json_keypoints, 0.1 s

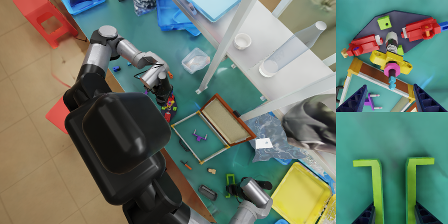R 294 -516 16, -11 -17 -98, -83 56 0, 46. L 274 111 168, 6 -17 -98, 89 46 -3, 59. Camera 118 -109 1044, 13 19 -97, 81 -58 0
{"right": {"points": [307.4, -495.7, 133.4, 321.3, -534.0, 15.8, 266.6, -497.4, 15.8]}, "left": {"points": [266.9, 132.1, 286.5, 309.0, 129.3, 167.4, 238.8, 93.3, 169.6]}}

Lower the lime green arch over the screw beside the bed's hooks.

{"right": {"points": [307.6, -495.6, 133.4, 302.3, -521.2, 15.8, 285.7, -510.1, 15.9]}, "left": {"points": [280.9, 133.1, 285.8, 314.2, 128.9, 163.8, 242.0, 95.6, 171.4]}}
